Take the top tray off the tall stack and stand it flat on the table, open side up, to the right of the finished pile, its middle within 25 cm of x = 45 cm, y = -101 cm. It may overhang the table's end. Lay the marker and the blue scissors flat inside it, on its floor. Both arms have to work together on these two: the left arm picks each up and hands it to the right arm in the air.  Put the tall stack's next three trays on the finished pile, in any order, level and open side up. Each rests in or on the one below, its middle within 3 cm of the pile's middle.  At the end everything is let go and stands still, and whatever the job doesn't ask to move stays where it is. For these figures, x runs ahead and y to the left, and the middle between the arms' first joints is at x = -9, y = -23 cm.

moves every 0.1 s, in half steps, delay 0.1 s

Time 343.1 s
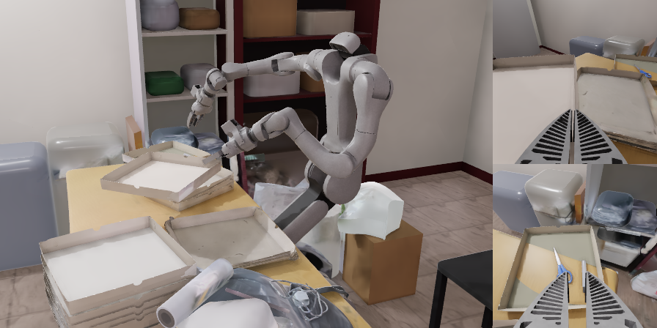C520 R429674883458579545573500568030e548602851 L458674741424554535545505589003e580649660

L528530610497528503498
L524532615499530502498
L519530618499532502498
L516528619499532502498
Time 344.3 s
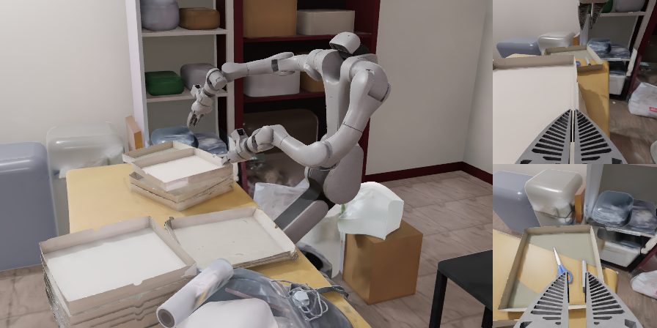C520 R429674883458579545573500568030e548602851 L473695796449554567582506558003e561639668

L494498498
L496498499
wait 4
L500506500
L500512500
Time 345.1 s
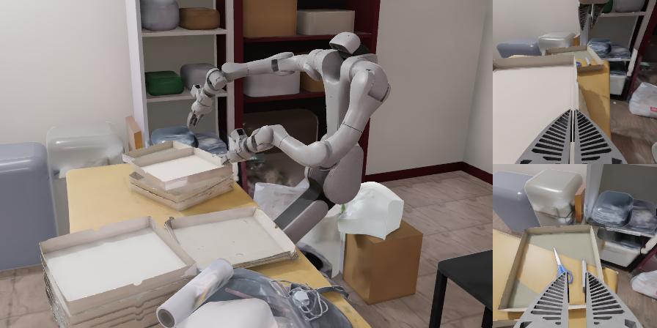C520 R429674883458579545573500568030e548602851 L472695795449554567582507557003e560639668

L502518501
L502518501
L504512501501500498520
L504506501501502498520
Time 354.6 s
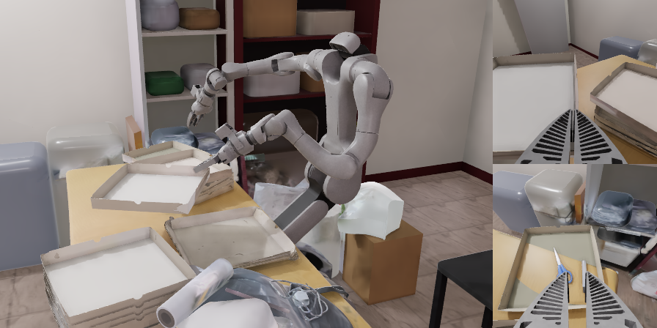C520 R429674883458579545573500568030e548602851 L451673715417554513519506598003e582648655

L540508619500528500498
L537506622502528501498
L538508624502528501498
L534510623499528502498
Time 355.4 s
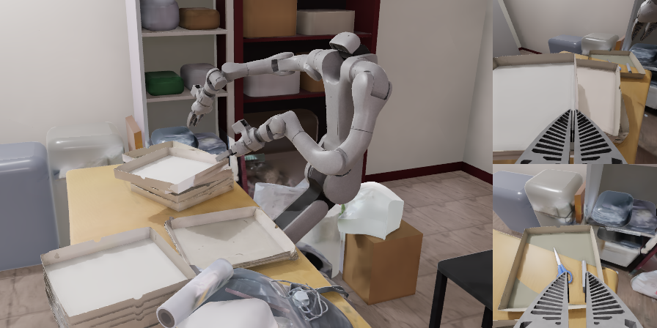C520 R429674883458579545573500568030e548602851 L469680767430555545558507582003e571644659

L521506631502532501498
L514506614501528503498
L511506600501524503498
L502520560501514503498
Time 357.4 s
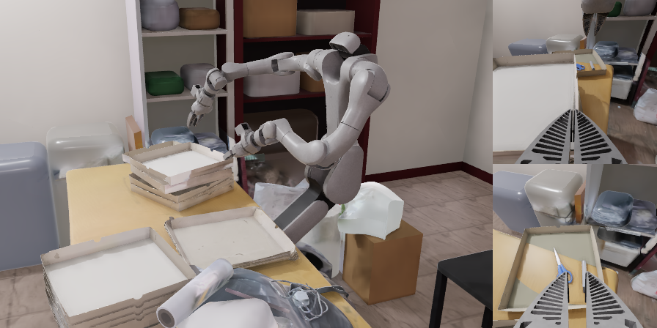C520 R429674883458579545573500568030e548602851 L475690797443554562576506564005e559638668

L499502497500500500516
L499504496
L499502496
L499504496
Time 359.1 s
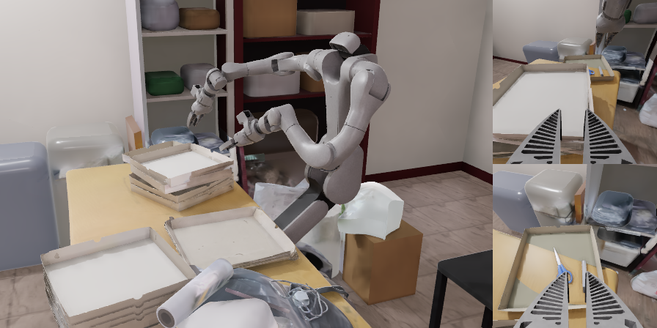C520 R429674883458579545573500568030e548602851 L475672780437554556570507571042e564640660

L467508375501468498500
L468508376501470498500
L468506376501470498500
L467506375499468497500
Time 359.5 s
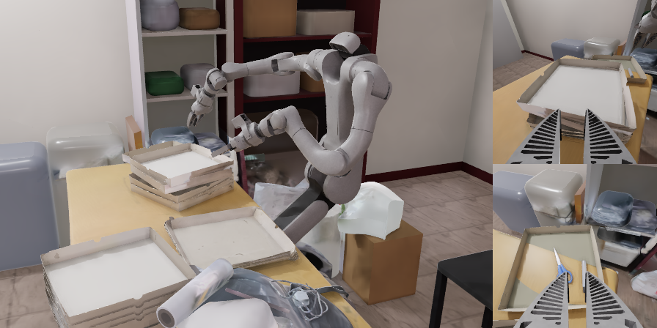C520 R429674883458579545573500568030e548602851 L467671754426553541552507585043e573644654

L468508378499468497500e529502474
L469506380501470498500e523498472
L459500372502468501500
L460500375502468501500
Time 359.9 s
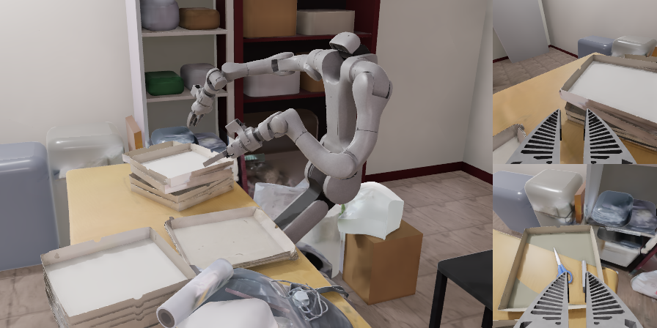C520 R429674883458579545573500568030e548602851 L459672728419554523532507595043e579645649

L463502378501468498500
L464504376501468498500
L465504381501470498500
L463504380503468499500
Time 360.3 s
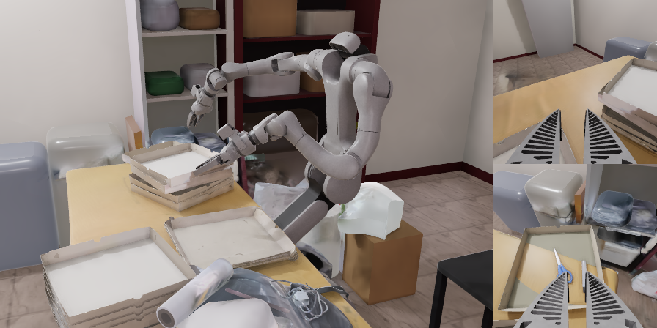C520 R429674883458579545573500568030e548602851 L451671702416554504509507599043e583645648

L461502379503468499500
L459502379503468499500
L458498376502468501500e484504522
L456494375500468500500e478502526
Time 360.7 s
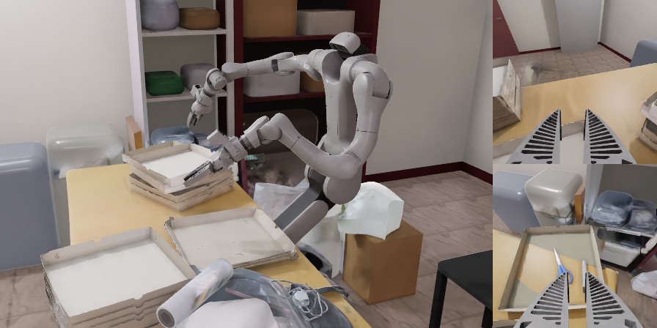C520 R429674883458579545573500568030e548602851 L443672676417554485487507599043e581645649

L459500383502470501500
L456498380502468501500
L455494371500466500500e455486518
L454492375500468500500e450482520
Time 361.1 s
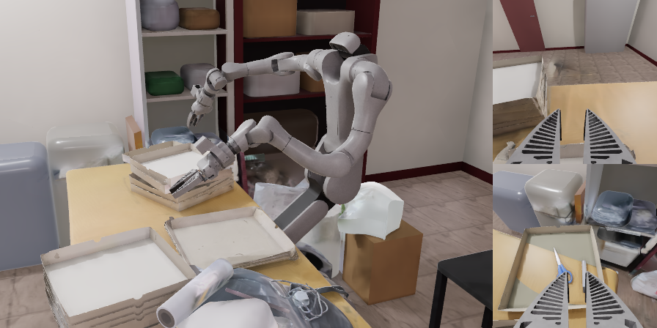C520 R429674883458579545573500568030e548602851 L435672650423554467465507593043e576644652

L447500387502476501500
L443506388501480503500
L442510392501488503500
L442514402499494502500
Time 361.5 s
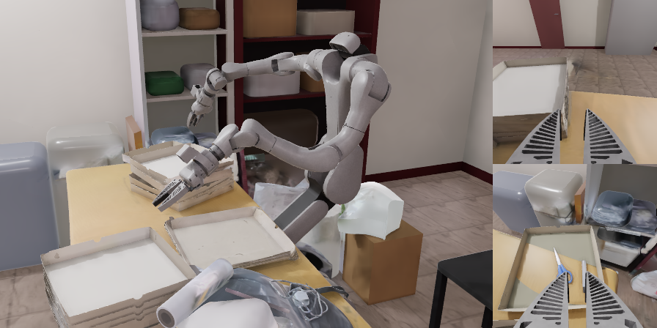C520 R429674883458579545573500568030e548602851 L425674628429555455450506587043e566638652

L457508420e467464480
L466504441e475472487
L480502474
L491496490
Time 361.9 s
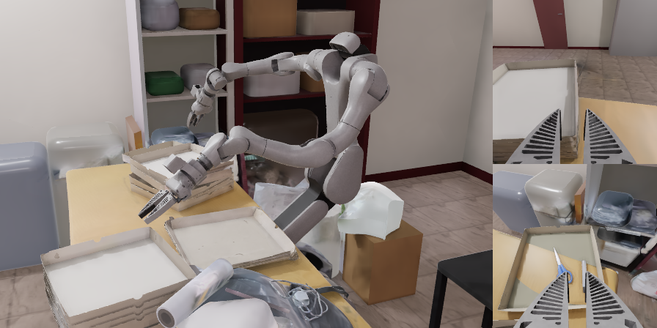C520 R429674883458579545573500568030e548602851 L417677614430554454448507585043e561632647

L496496499
hold
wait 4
L484514490500500500488
L470530483500502500488
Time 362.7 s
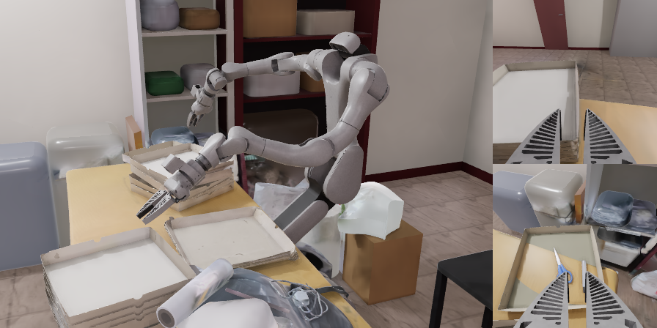C520 R429674883458579545573500568030e548602851 L416677613430554453448507585040e560631647

L467540480500500500494
L470544478
L477540487
L488534493
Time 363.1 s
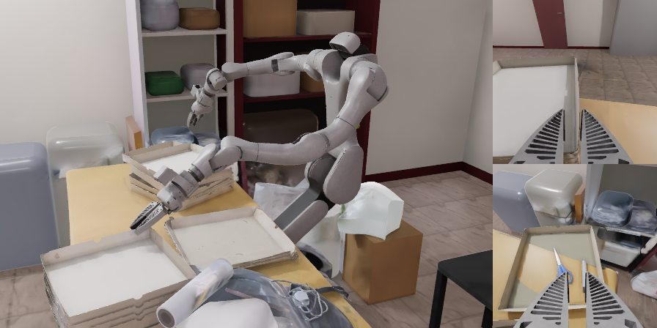C520 R429674883458579545573500568030e548602851 L410686609430554453449507585029e555626647

L494518500502500501471
L497506501502502501471
L499498502500502500489
hold
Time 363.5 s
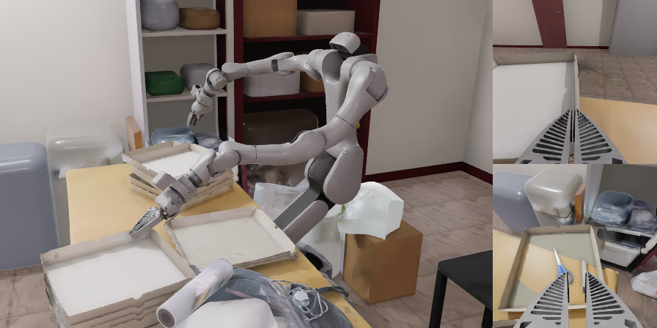C520 R429674883458579545573500568030e548602851 L409689609429554454449506586004e553624647

hold
L503504499
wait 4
L502480501
L500458500
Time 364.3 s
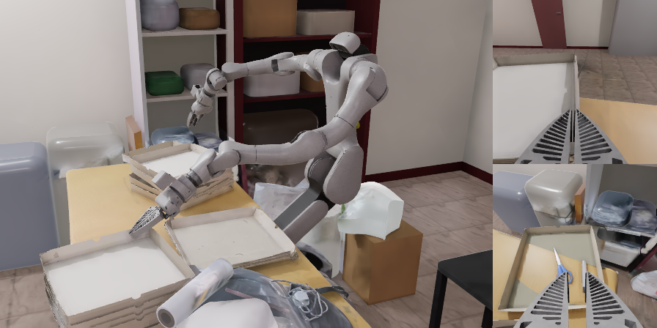C520 R429674883458579545573500568030e548602851 L409688609429554454449507586004e553624647

L499436502
L501426503
L514440543501506503497
L529462583502514501497
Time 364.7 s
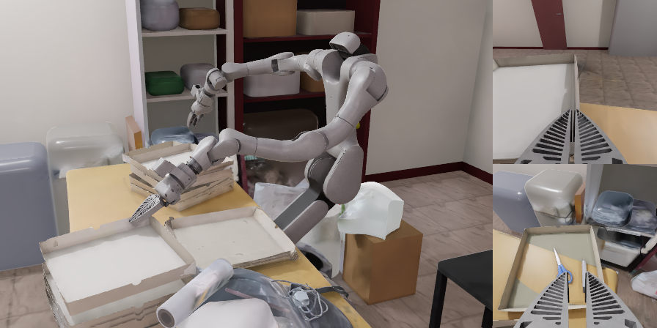C520 R429674883458579545573500568030e548602851 L410676611429554455450507586004e555625646

L544490614501520498497
L549500622500520500497
L552508632502522501497
L553508630502522501497
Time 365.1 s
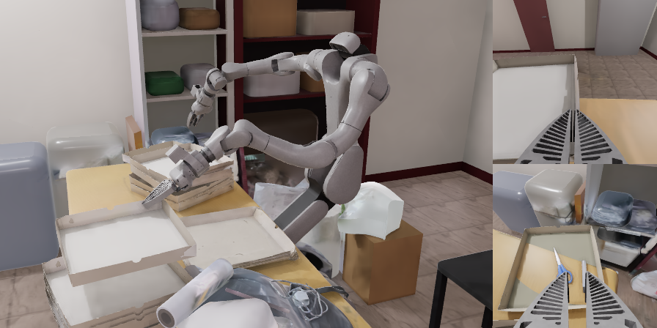C520 R429674883458579545573500568030e548602851 L418672632424554464462506592004e564635649

L553506630501522498497
L551506629501522498497
L551504629500524500497
L551502629502524501497
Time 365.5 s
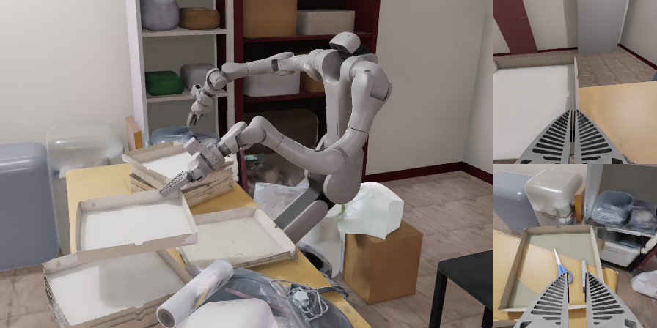C520 R429674883458579545573500568030e548602851 L427673658419554477477507597004e572642653

L552502627502524501497
L551502629500524500497
L551502629501524498497
L550500627503524499497
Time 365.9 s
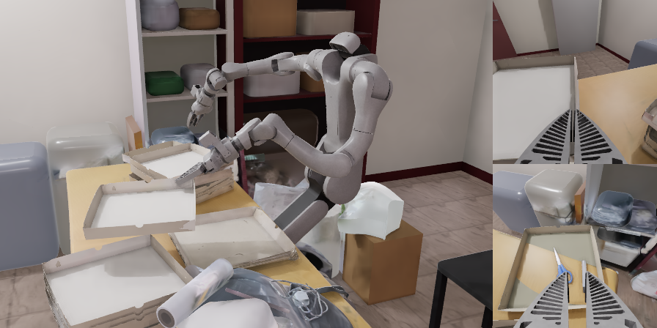C520 R429674883458579545573500568030e548602851 L438673685416554491494507600004e578647656

L548498626502524501497e511506504
L549500628502524501497e506504502
L546498621499524502497
L543496622502524501497
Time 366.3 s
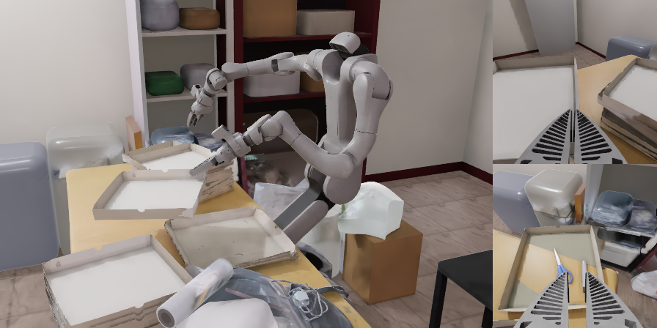C520 R429674883458579545573500568030e548602851 L448674711416555506512507599004e580648658

L542496626502524501497
L542496630502526501497
L540494630502528501497
L533490625501526503497e467488509
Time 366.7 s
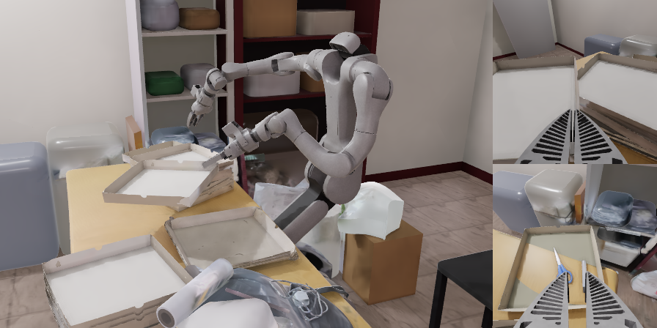C520 R429674883458579545573500568030e548602851 L458675737419555522530506595004e579648661

L533492627499526502497e459484513
L529492625501526503497
L524490626501528503497
L525492630501528503497
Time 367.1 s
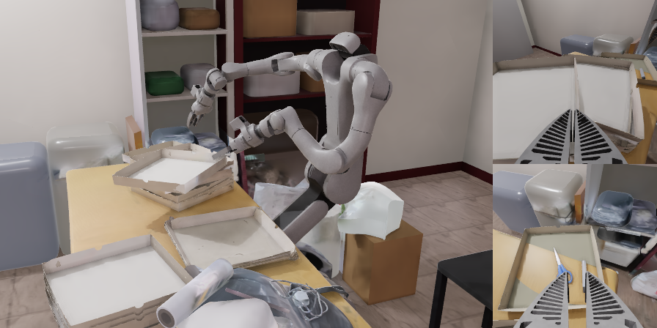C520 R429674883458579545573500568030e548602851 L466676764425555537548506588004e572646665

L519488628501528503497
L521488631501528503497
L515490616501524503497
L515494605501522503497
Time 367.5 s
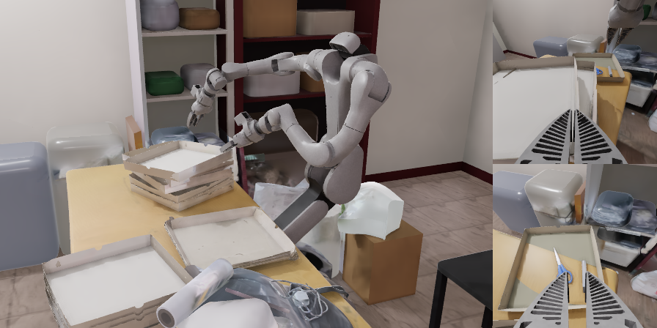C520 R429674883458579545573500568030e548602851 L473677790434555551565506576004e563641672

L503510563501512503497
L495526526
L494518506
L497504503
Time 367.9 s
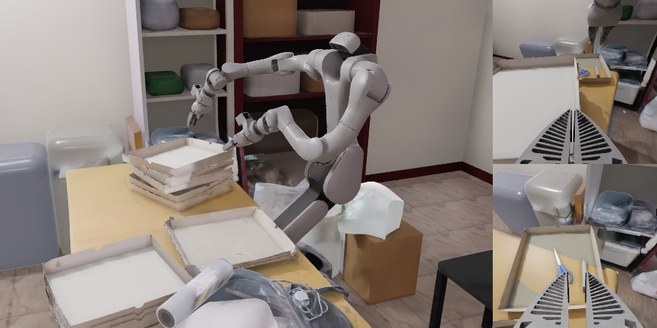C520 R429674883458579545573500568030e548602851 L475680801438555556570506571004e559638676

hold
hold
L497498501
hold
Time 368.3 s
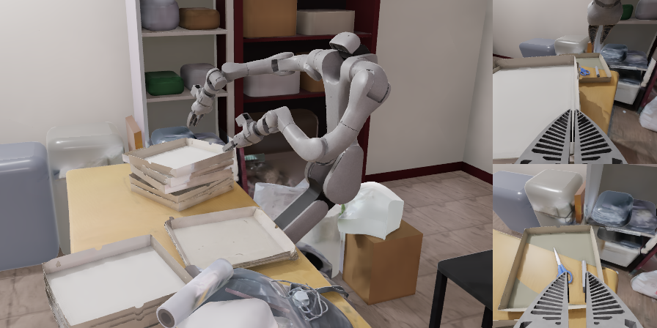C520 R429674883458579545573500568030e548602851 L474681801438554556570506571004e559638676

hold
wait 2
L492508505501502504497
L485516512501502509497
L480522510501502509497
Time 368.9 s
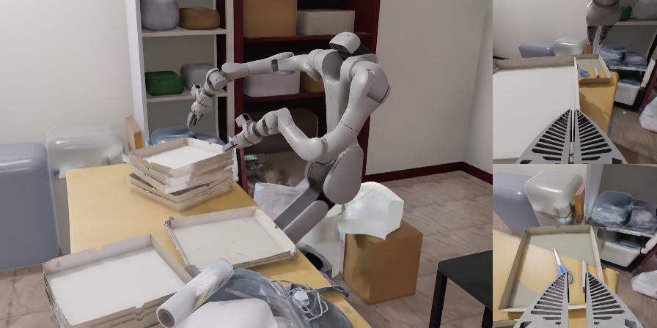C520 R429674883458579545573500568030e548602851 L474682802437553557571507570004e559638676

L482522508501500509497
L488520504
L497520501
L501518498501500498519
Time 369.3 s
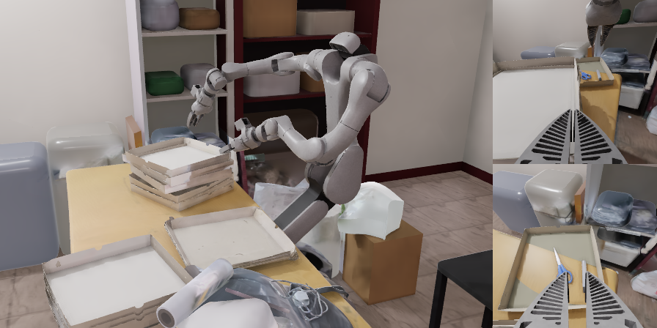C520 R429674883458579545573500568030e548602851 L470684804434548558570511570004e558638676

L504516495499500497519
L504516495499500497515
L504508499
L505508498
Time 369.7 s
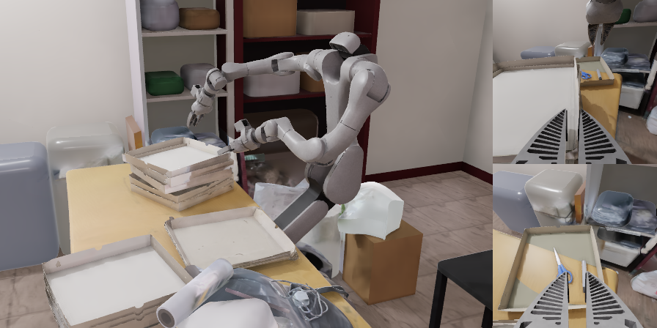C520 R429674883458579545573500568030e548602851 L470686804435548558570510570020e558638676

L505508498
L504506499
L503506499
L503506499
L503506499
L503506499
L503506499
L503506499
L503504499
L503504499
L503504499
L503504499
L501504498
L501504498
L501504498
L501504498
L506486494
L513470488
L518440481
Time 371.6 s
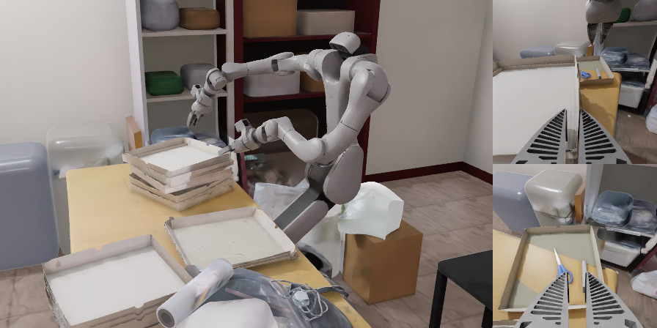C520 R429674883458579545573500568030e548602851 L471685803435549558570510570021e559638675

L520418475
L508418450505502504539
L494428428509504505539
L472450401511506504523
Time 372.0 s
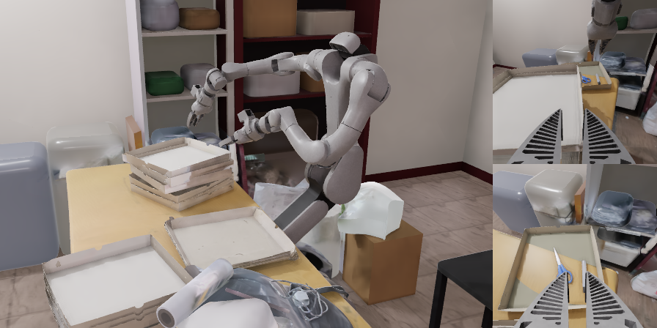C520 R429674883458579545573500568030e548602851 L474671795435548559571509570047e560638667

L458464387515508505505
L448470379516506508500
L449470377514506507500e543472394
L453472389512504507500e541474417
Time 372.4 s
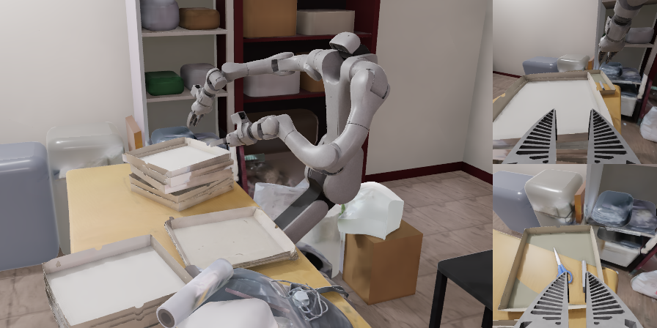C520 R429674883458579545573500568030e548602851 L467665774438539567574504567059e565634646

L459478402512504507500
L470486425509504505500
L474484442507502505500
L487484472
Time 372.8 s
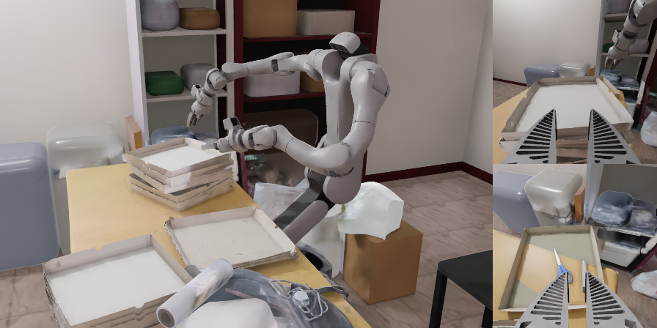C520 R429674883458579545573500568030e548602851 L460662757439533572576502564059e571630634

L493488491
L497488501
L497488503
L497488503
L497488503
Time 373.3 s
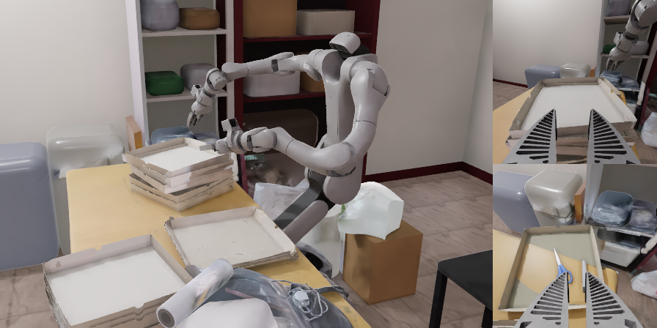C520 R429674883458579545573500568030e548602851 L459662754438532572576502564059e572629632

L497490501
L498494499
L500496500
hold
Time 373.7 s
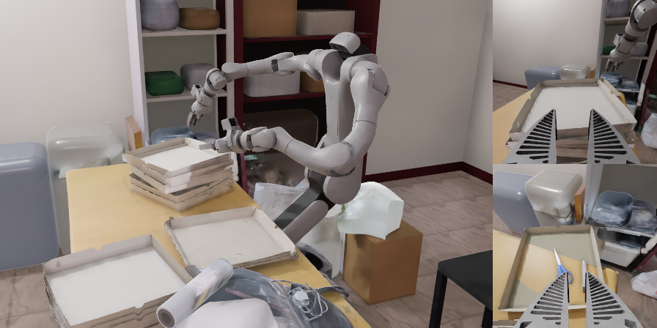C520 R429674883458579545573500568030e548602851 L459661754438531573577502564060e572629632

hold
hold
hold
hold
